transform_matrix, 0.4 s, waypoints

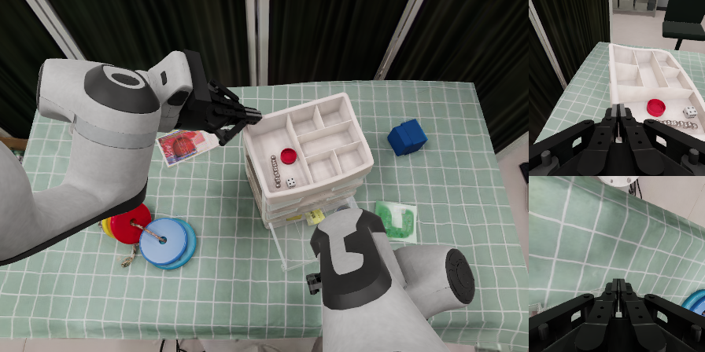R 267 -130 72, 5 45 -89, -38 83 40, 1. L 521 24 263, 29 -77 -56, -94 -35 0, 1. Camera 168 -31 847, 38 3 -93, 9 -100 1
right matrix: -0.923 -0.383 0.045 0.267 -0.323 0.831 0.453 -0.130 -0.211 0.403 -0.891 0.072; gripper: 0.001
left matrix: 0.195 -0.937 0.290 0.521 -0.527 -0.349 -0.775 0.024 0.827 -0.002 -0.562 0.263; gripper: 0.001

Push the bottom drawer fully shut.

right matrix: -0.916 -0.379 0.131 0.291 -0.274 0.830 0.486 -0.119 -0.293 0.409 -0.864 0.037; gripper: 0.000
left matrix: 0.201 -0.937 0.284 0.518 -0.536 -0.348 -0.769 0.023 0.820 0.002 -0.572 0.256; gripper: 0.000
